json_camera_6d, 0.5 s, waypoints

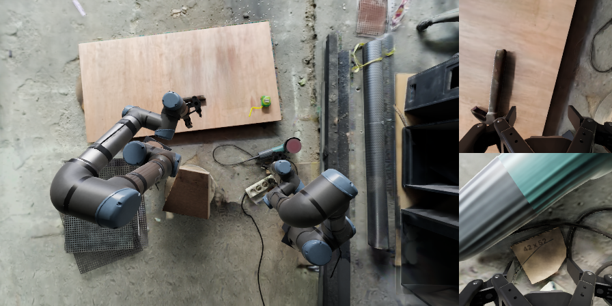R 266 104 1338, -2 11 99, 96 29 -1, 88. L -230 -202 1131, 1 3 100, 33 94 -3, 87. Camera 1331, -1 -4 -100
{"right": {"position": [0.266, 0.104, 1.338], "rotation": [0.291, -0.951, 0.108, 0.957, 0.291, -0.013], "gripper": 0.088}, "left": {"position": [-0.230, -0.202, 1.131], "rotation": [0.943, -0.333, 0.004, 0.333, 0.943, -0.031], "gripper": 0.087}}

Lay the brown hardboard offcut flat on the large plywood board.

{"right": {"position": [0.275, 0.073, 1.338], "rotation": [-0.126, -0.991, 0.038, 0.992, -0.126, 0.001], "gripper": 0.088}, "left": {"position": [-0.230, -0.201, 1.131], "rotation": [0.943, -0.333, 0.004, 0.333, 0.942, -0.031], "gripper": 0.087}}
